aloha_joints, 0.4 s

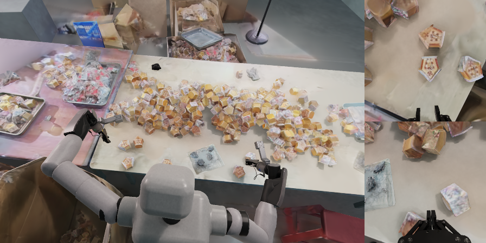R joints -8 38 23 -95 3 58 54, 423 -421 95, 53 25 -81, 22 -96 -15, 0. L joints -102 63 127 -64 -34 20 -66, 456 479 143, 5 -11 -99, -88 -48 1, 29. Camera -116 -28 1276, 56 3 -83, 9 -100 2
[-1.778, 1.092, 2.210, -1.112, -0.588, 0.342, -1.154, 0.41, -0.131, 0.664, 0.406, -1.659, 0.055, 1.017, 0.948, 0.00]

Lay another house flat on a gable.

[-1.786, 1.097, 2.211, -1.112, -0.583, 0.341, -1.159, 0.43, -0.131, 0.657, 0.402, -1.648, 0.053, 1.003, 0.941, 0.00]
